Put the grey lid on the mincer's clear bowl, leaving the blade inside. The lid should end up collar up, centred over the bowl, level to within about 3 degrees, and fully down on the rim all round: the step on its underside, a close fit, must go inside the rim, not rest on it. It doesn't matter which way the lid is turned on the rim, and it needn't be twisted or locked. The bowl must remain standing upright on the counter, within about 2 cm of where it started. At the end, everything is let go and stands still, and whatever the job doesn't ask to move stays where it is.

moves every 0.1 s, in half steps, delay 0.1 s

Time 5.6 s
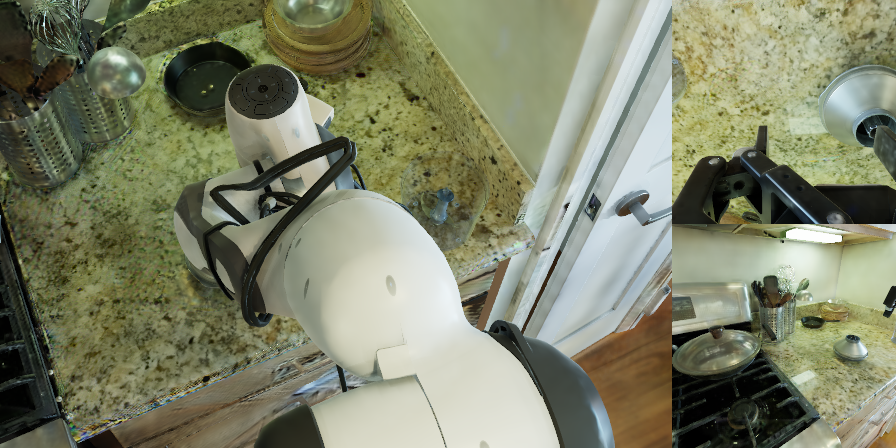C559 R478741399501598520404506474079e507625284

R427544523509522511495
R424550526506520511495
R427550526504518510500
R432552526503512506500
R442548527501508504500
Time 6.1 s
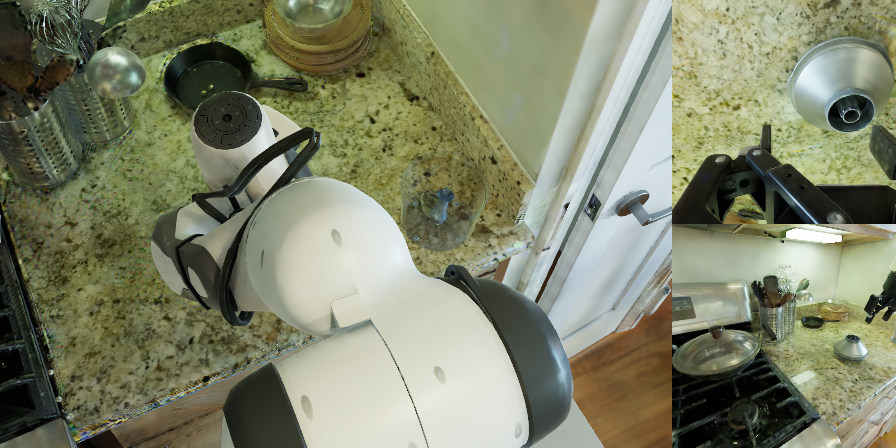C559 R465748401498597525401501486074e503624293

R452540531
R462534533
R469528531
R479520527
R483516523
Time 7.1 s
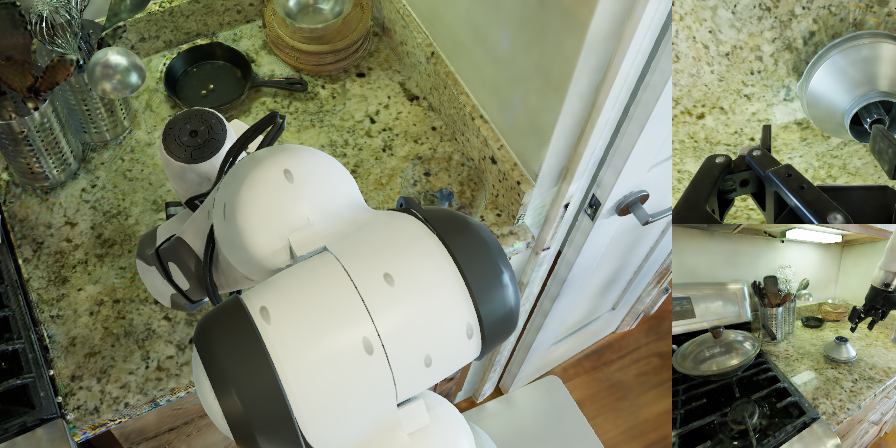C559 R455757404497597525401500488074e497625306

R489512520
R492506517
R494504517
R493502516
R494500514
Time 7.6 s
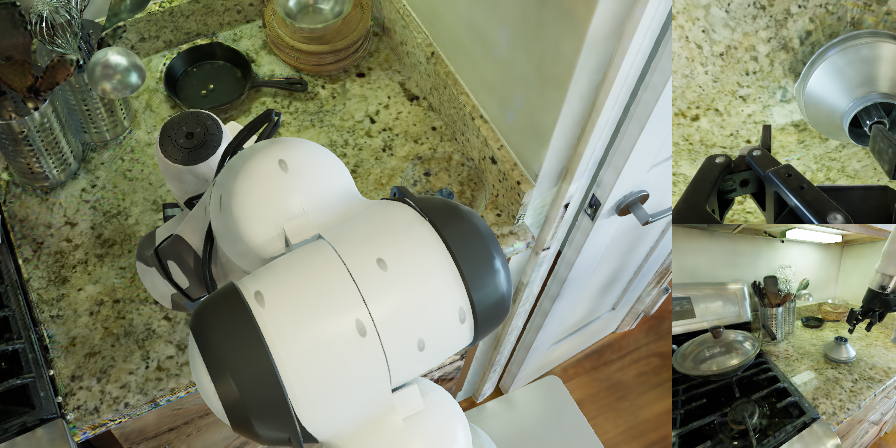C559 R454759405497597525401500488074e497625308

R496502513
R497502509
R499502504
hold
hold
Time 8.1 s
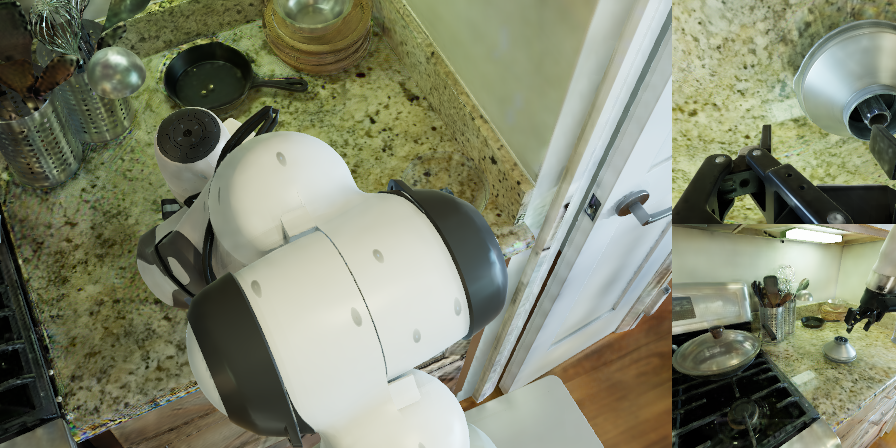C559 R453759407497597526401500489074e496626310

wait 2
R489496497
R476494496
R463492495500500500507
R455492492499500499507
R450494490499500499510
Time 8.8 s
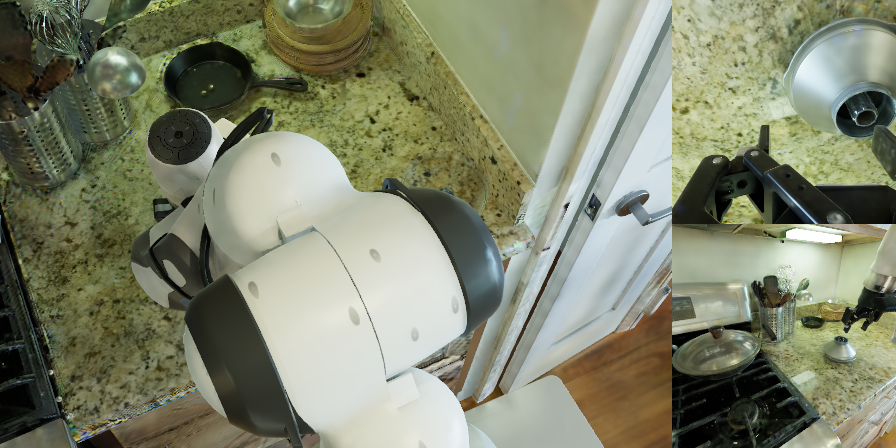C559 R450758407496596527401499489079e496626310

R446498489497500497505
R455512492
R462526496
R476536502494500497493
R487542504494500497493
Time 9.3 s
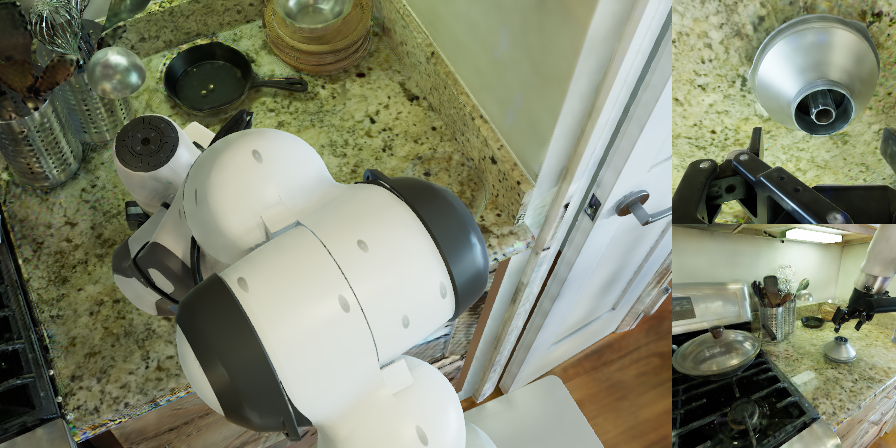C559 R441759406496596528401499488085e494626312

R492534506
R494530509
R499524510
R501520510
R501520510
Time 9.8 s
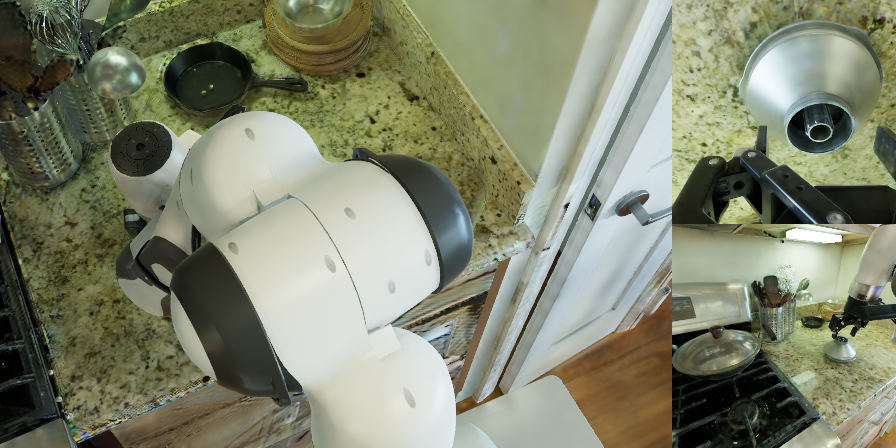C559 R440765406497597526401500488079e492628318

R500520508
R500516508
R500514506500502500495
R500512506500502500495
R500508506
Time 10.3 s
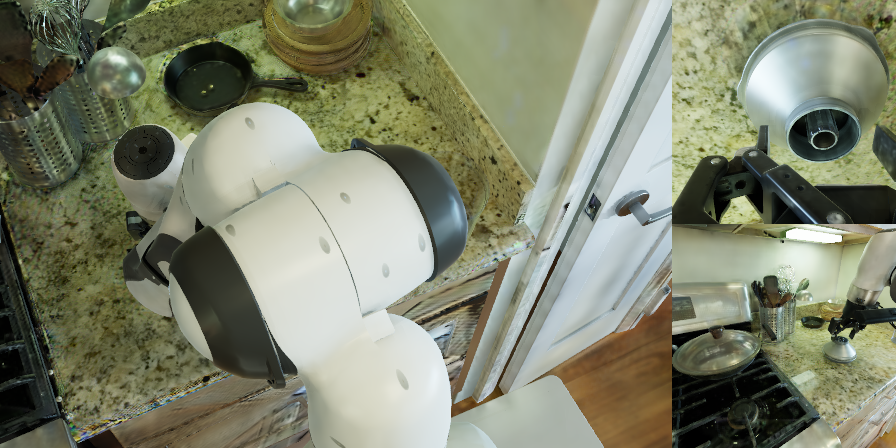C559 R440768407497597525401500489076e491629322

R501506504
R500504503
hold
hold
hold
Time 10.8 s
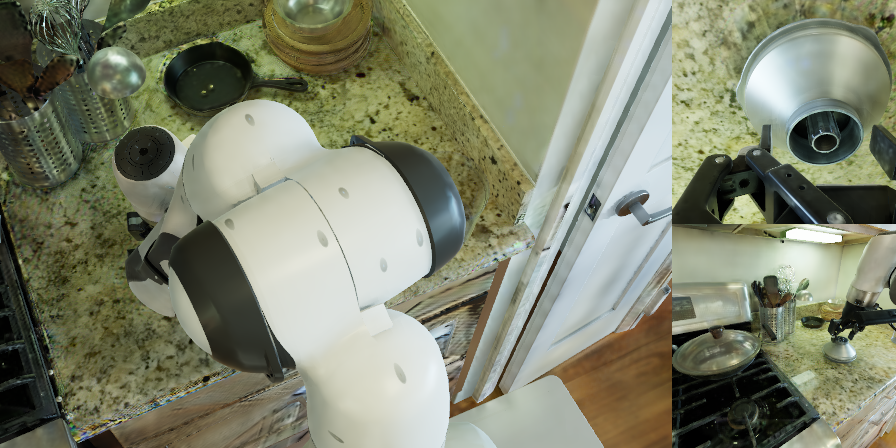C559 R440769407497597525401500489074e491629323

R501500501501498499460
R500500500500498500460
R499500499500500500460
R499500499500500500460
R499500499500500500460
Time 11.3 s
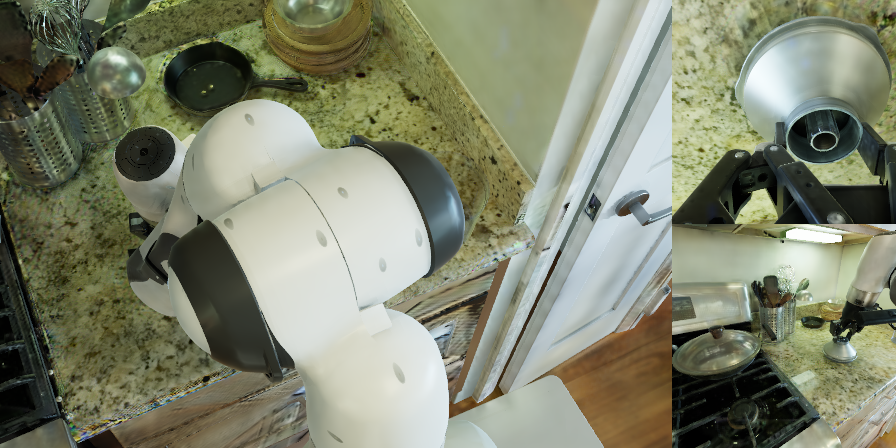C559 R440769408497597526401500489056e491629323

R500500500500500500460
R500500500500500500460
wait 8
R500488500
R501474499
R513454501
R525436503
R555422507
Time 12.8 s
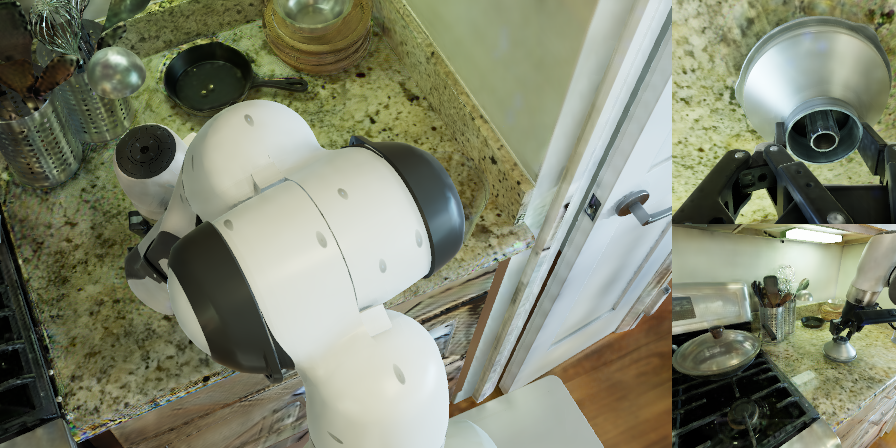C559 R440767408496597526401499489056e492629322

R582414505
R602420502
R613428497
R607438491
R602442488
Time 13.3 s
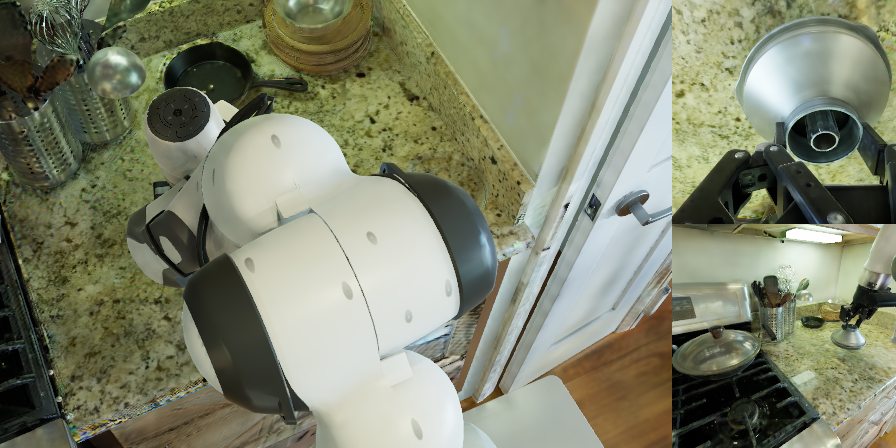C559 R452756413496596527401499490056e496626313

R599442488
R593444488
R595444490
R595444490
R588446488
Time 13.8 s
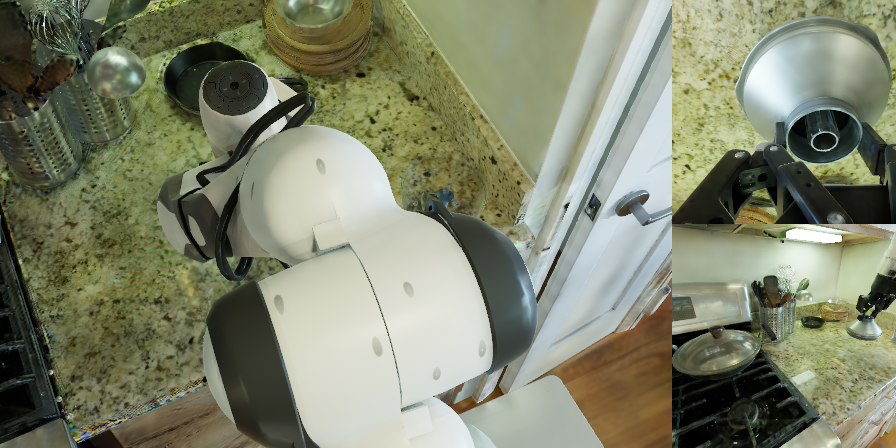C559 R468749416498596527400500490056e500625305

R589444490
R588444488
R585446488
R585446491
R586448492
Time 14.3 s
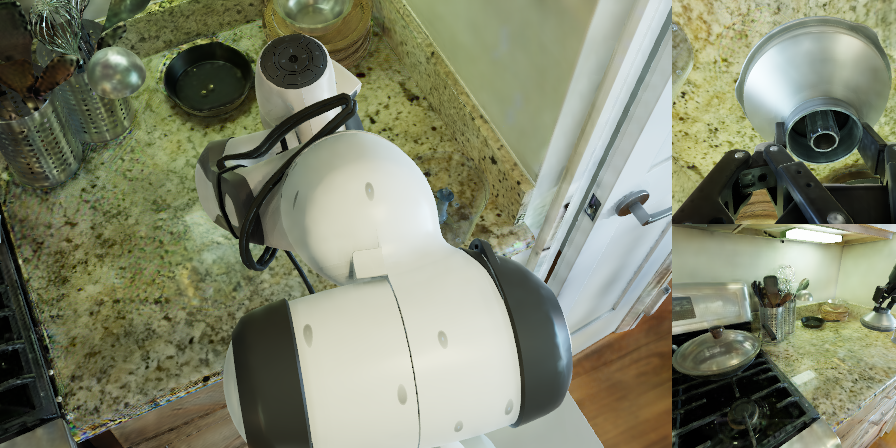C559 R485741418498596527400501490056e504624298

R581450495
R585456500
R588462502
R585470502497496503490
R586478504497496503490
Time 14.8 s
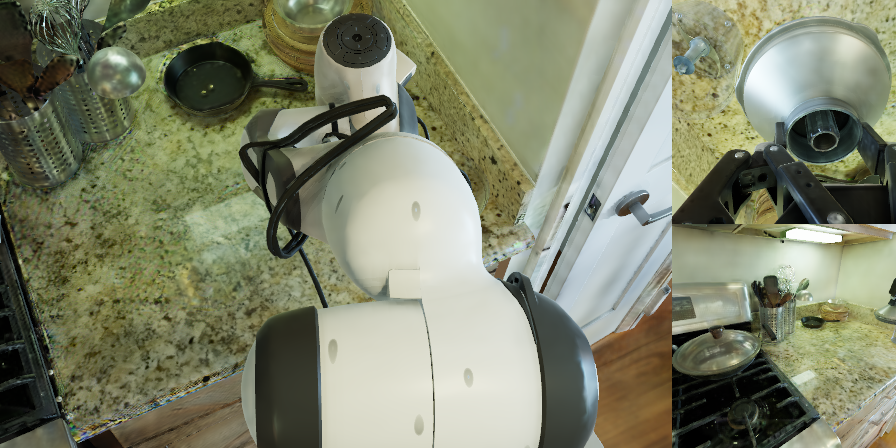C559 R501736419499596527400502491056e507624295

R586482504497496503490
R581486507497494503490
R583490509497494503490
R588494514497494503490
R582496514497496503490
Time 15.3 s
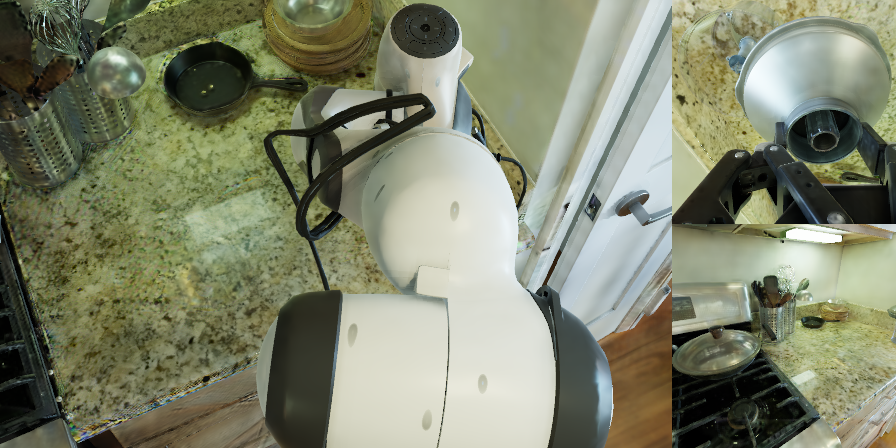C559 R518734421499596527400502491056e509624296

R581502515496496504490
R571506514496496504490
R561508515497494503490
R540504511497494503490
R524512510499494504490
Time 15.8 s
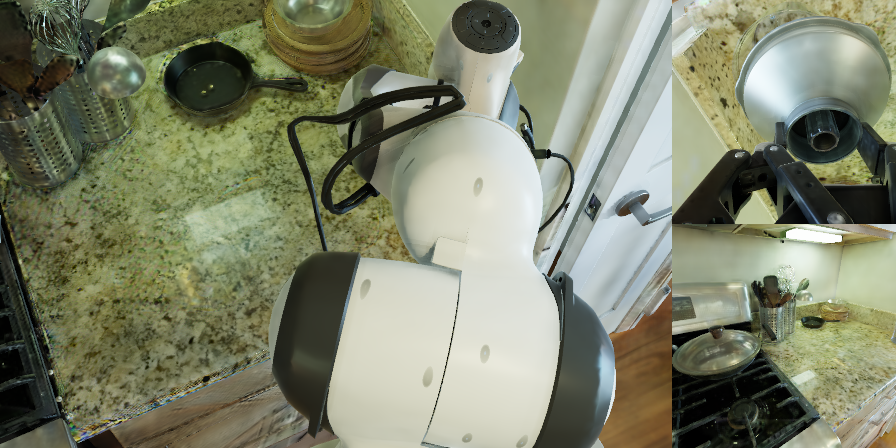C559 R533736423499596526400502491056e510625301

R513516507499496504490
R510518507
R509518508
R507512510
R506510511504496501490
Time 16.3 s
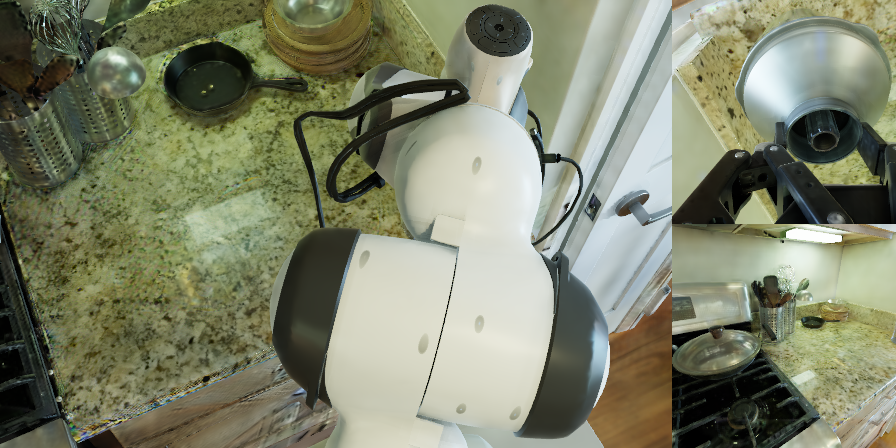C559 R536741423499597524400501491056e510625305

R504510510504496501490
R500510508503496503490
R500510506504496504490
R499504507504496504490
R499500507506496503490
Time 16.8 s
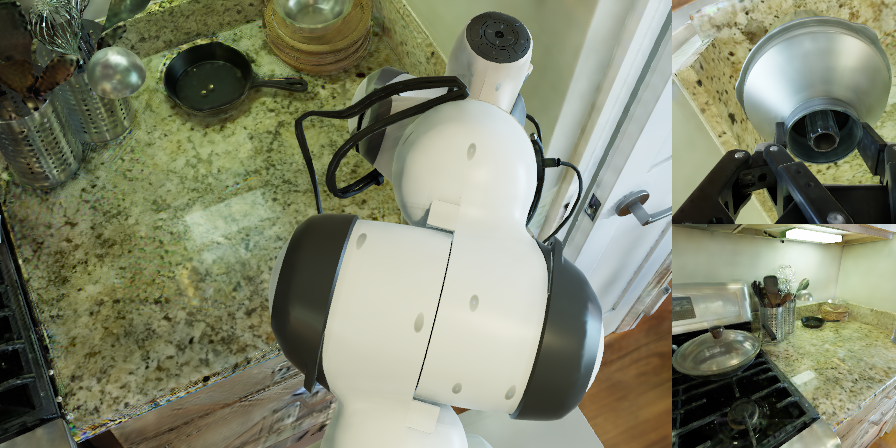C559 R537744423499597524400501490056e510625308

R497496506504496501490
R496494504503496503490
R496492504503496503490
R496492504503496503490
R496492504
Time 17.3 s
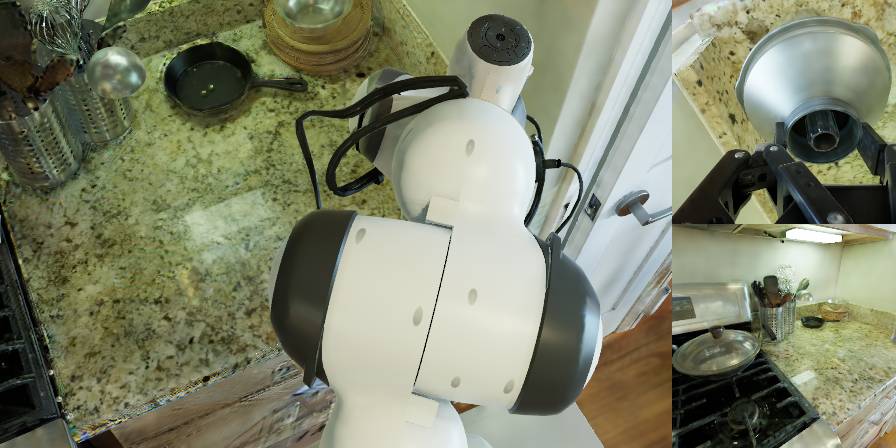C559 R537745423499597524401501490056e510625309

R497492503
R497492503
R497494500
R499496499
R497498497
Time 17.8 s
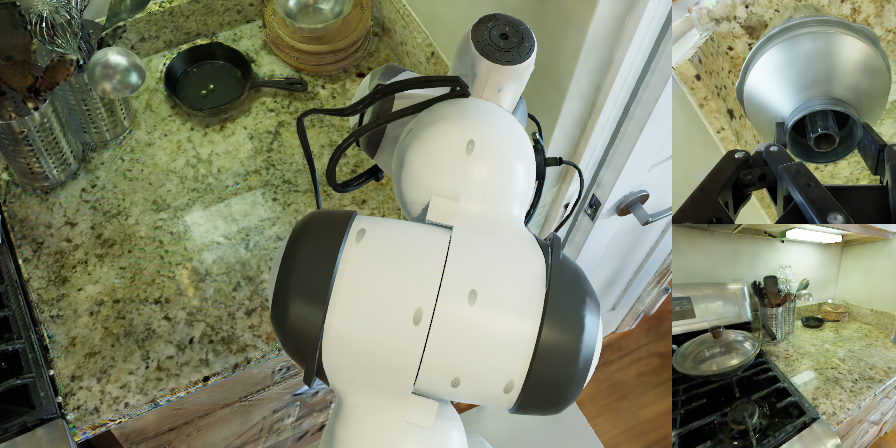C559 R537744424498597525401500489056e510625309

R497498497
R497498497
R497498497
R497498497
R499500496
R499502496
R499502496
R499502496
R499502496
R500502494
R500502497
R500500497
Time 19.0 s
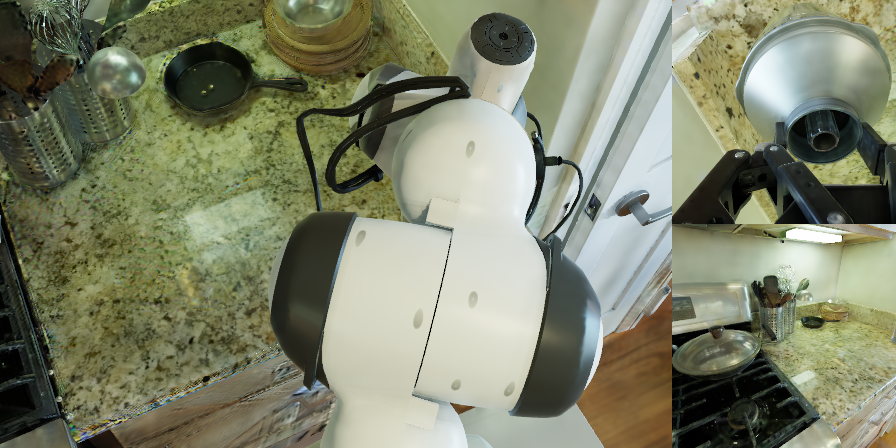C559 R536744424497597526401500488056e510625308

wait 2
R501504499
R501508499
R503512500
R503516503
R504518504
R504522507
R506524508
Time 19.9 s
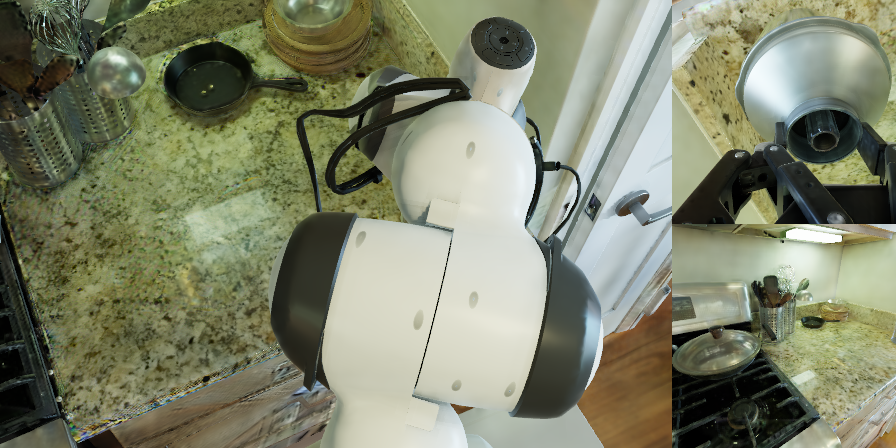C559 R536745423496597525401499489056e510625308

R507526513
R509526514
R509528514
R509528514
R509526511
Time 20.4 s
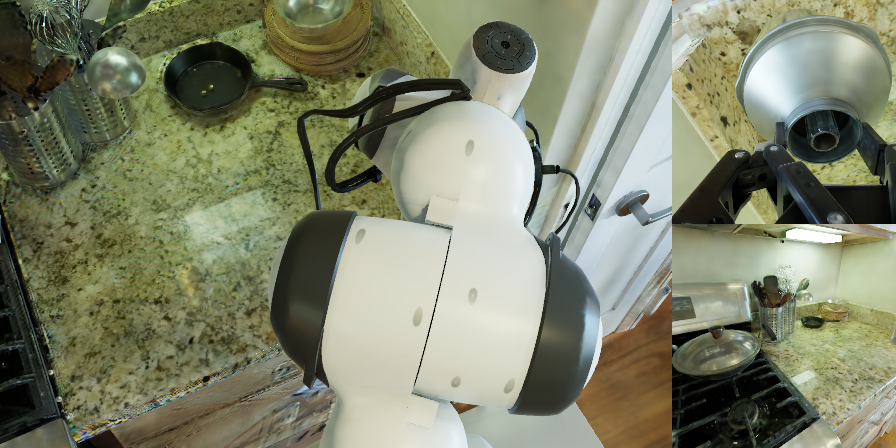C559 R536746423496597525401498489056e510625309

R509526511
R507526510
R507526510
R507526510
R507526507
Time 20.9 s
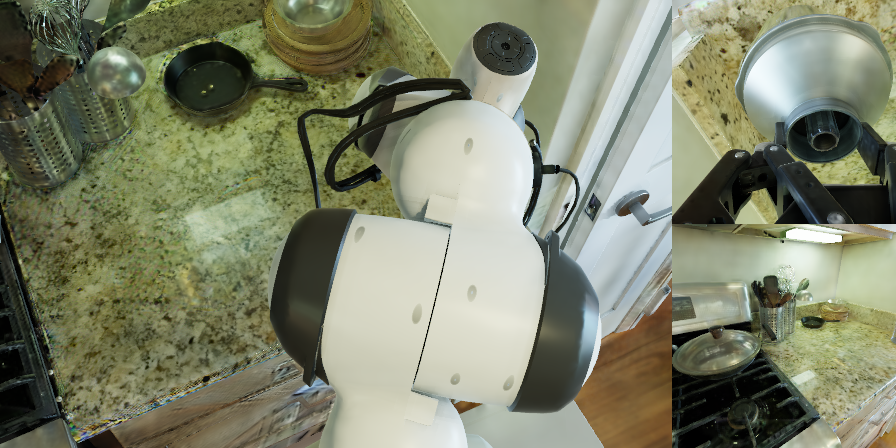C559 R536746424496596526401499489056e510625309

R507526504
R504514504
hold
R500500500
hold
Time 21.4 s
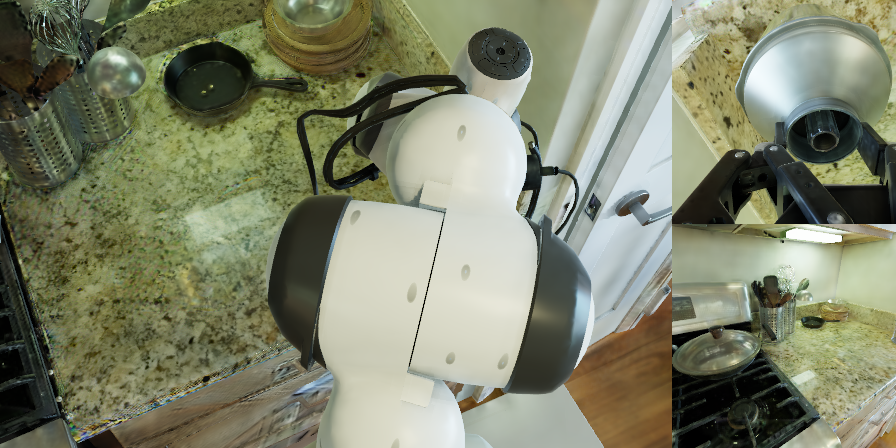C559 R537749424498597526401501489056e509626312

hold
hold
R500500500500500500518
R500500500500500500518
R500500500500500500518
R499496501500500500511
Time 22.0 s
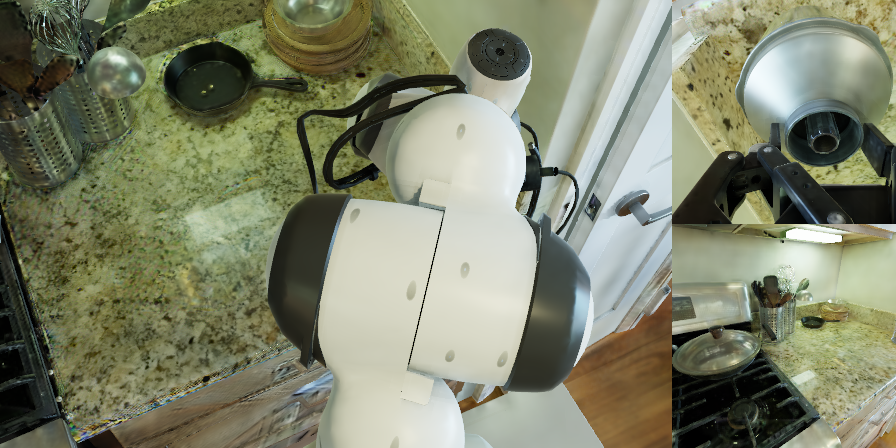C559 R537750424498597525401501489067e509626313

R499488504
R499484504
R500484503
R500486500
R499488499
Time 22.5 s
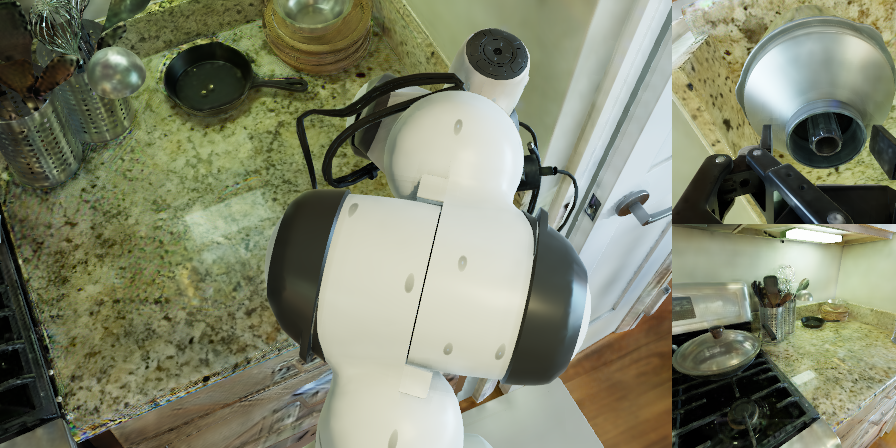C559 R537750425498597525401501488074e509626314

R499492496
R497496494
R496500493
R497480486
R497460480
